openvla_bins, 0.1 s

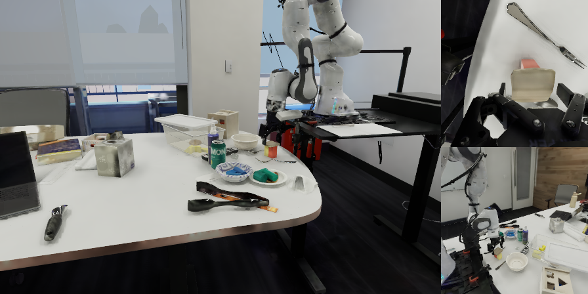R 243 -17 1366, -4 93 37, -83 18 -53, 88. Camera 476, 0 -95 -31

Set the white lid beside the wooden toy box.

127 121 127 128 128 128 255
